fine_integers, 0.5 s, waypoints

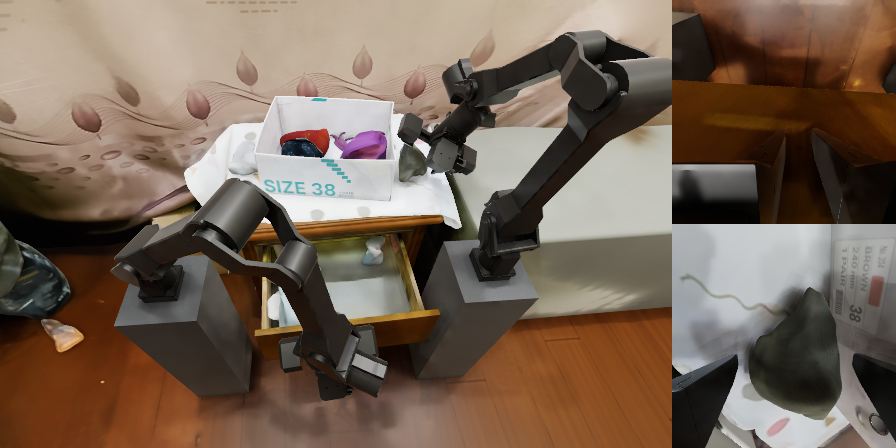R 271 -224 293, 28 35 -89, 26 87 42, 85. L -71 7 86, 41 -8 -91, -5 99 -11, 19. Camera -339 19 810, 64 -5 -77, -7 -100 1
27106,-22372,29281,4663,28145,5872,8504,-7083,652,8646,-997,27222,-1392,1928

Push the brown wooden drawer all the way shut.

26241,-23240,32302,4567,28247,5815,8556,1222,977,8363,-1030,27129,-1405,2030
